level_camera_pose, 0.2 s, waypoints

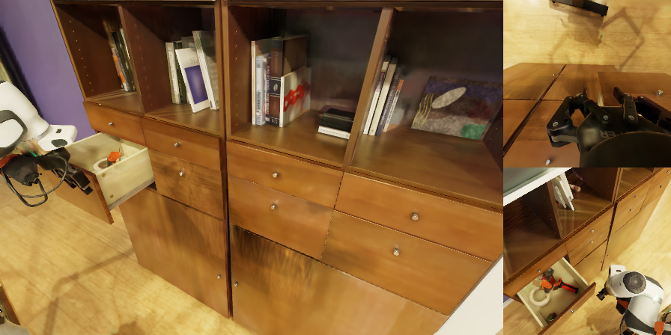R -519 472 609, 13 97 21, -89 2 46, 67. Camera 320, 1 53 85, 100 -2 0
R370618402513597521411502546067

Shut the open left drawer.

R359618409510598518412500547067
